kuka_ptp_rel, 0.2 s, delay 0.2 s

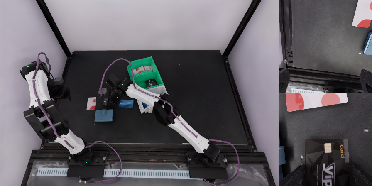R joints 53 159 144 -47 -18 -28, 339 228 14, 3 54 -84, 100 -7 -1, 53. L joints 30 95 88 -84 0 19, 251 444 186, -2 -1 -100, 17 -99 1, 87. Camera -170 11 970, 51 3 -86, 2 -100 -2

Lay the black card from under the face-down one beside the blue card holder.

R: PTP_REL {A1 -0.04, A2 0.18, A3 0.40, A4 -0.37, A5 -0.14, A6 -0.03}
R: GRIP(51.7)
L: GRIP(86.6)
